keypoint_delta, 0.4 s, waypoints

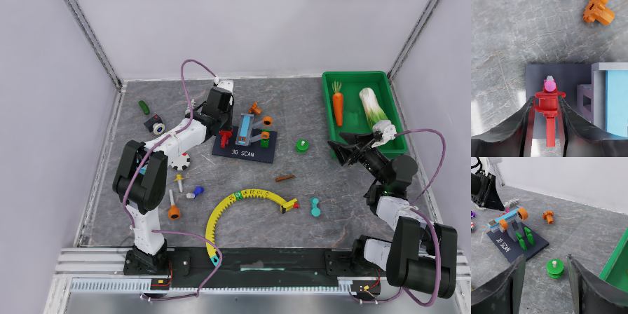R 268 743 463, -61 -11 78, 78 12 62, 45. L -74 841 605, 14 67 73, 98 -1 -18, 23. Camera 948, -4 88 48, 100 4 0

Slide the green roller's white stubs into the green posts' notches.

R492498531513515516500557496 L438494498533457516544474516
